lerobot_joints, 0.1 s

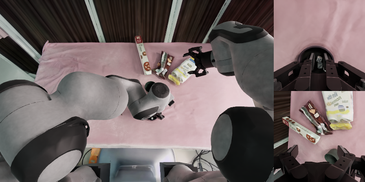R joints 17 6 -34 -131 60 129 -44, 556 -306 202, 34 54 -77, -76 -31 -57, 85. L joints -22 25 -23 -133 22 154 -55, 344 -132 23, 0 0 -100, -81 -59 0, 20. Camera 119 -53 857, 40 2 -91, -2 -100 -3
{"right_j1.pos": 16.6, "right_j2.pos": 6.2, "right_j3.pos": -34.0, "right_j4.pos": -130.6, "right_j5.pos": 60.0, "right_j6.pos": 129.5, "right_j7.pos": -44.2, "right_grip.pos": 100, "left_j1.pos": -22.1, "left_j2.pos": 24.6, "left_j3.pos": -23.0, "left_j4.pos": -133.2, "left_j5.pos": 21.9, "left_j6.pos": 154.3, "left_j7.pos": -54.5, "left_grip.pos": 23}

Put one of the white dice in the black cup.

{"right_j1.pos": 16.6, "right_j2.pos": 6.2, "right_j3.pos": -34.0, "right_j4.pos": -130.6, "right_j5.pos": 60.0, "right_j6.pos": 129.5, "right_j7.pos": -44.2, "right_grip.pos": 100, "left_j1.pos": -22.1, "left_j2.pos": 24.4, "left_j3.pos": -23.2, "left_j4.pos": -133.2, "left_j5.pos": 21.8, "left_j6.pos": 154.3, "left_j7.pos": -54.5, "left_grip.pos": 23}
